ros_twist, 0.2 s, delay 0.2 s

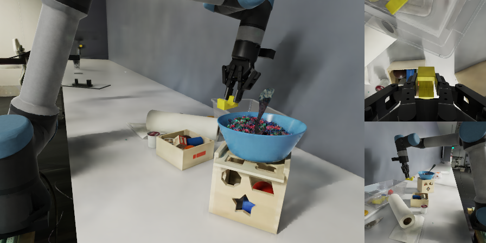R 594 -45 205, -22 -1 -98, 16 -99 -2, 28. Camera 126 -626 350, 43 85 -31, 90 -44 5

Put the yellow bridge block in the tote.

twist: {linear: {x: 0.091, y: 0.004, z: 0.059}, angular: {x: -0.08, y: 0.16, z: 0.10}}
gripper: {position: 0.006}
